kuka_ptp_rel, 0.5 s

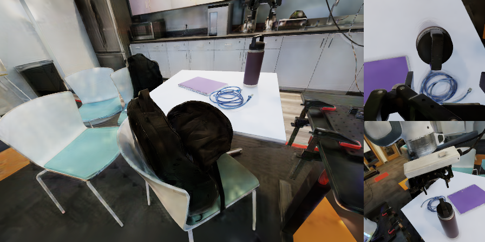R joints -20 7 -24 -111 4 118 -104, 430 -400 343, 2 1 -100, -84 55 -1, 88. Camera 405 557 378, 40 -72 -56, -90 -43 -10

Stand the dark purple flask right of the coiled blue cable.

PTP_REL {A1 0.00, A2 0.11, A3 0.01, A4 0.16, A5 0.03, A6 -0.04, A7 0.35}
GRIP(87.4)
